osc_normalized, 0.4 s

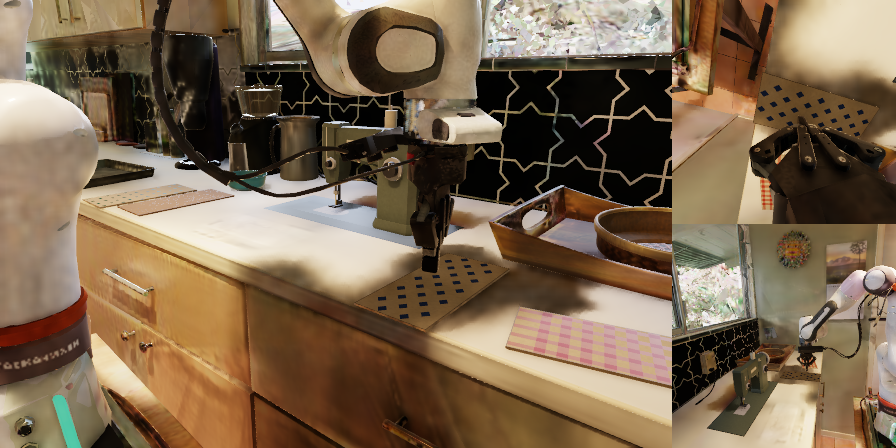R 435 -203 50, -2 -1 -100, 93 36 -2, 0. Camera -74 -563 293, 65 70 -29, 73 -68 0

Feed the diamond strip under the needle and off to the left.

[0.002, -0.003, -0.017, 0.000, 0.000, 0.000, 1.00]
